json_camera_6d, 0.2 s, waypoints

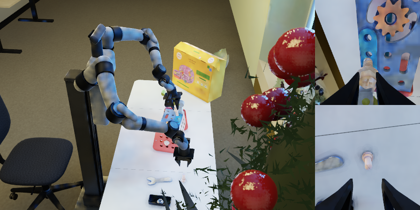R 138 312 1717, 4 80 59, 98 9 -18, 38. L 107 18 1929, 22 84 49, -93 4 35, 22. Camera 1342, 0 -83 -56
{"right": {"position": [0.138, 0.312, 1.717], "rotation": [0.195, -0.588, 0.785, 0.980, 0.086, -0.179], "gripper": 0.038}, "left": {"position": [0.107, 0.018, 1.929], "rotation": [-0.277, 0.537, -0.797, -0.935, 0.043, 0.353], "gripper": 0.022}}

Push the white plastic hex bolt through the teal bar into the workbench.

{"right": {"position": [0.140, 0.329, 1.726], "rotation": [0.194, -0.557, 0.808, 0.981, 0.096, -0.169], "gripper": 0.040}, "left": {"position": [0.109, 0.025, 1.932], "rotation": [-0.269, 0.551, -0.790, -0.934, 0.051, 0.353], "gripper": 0.000}}
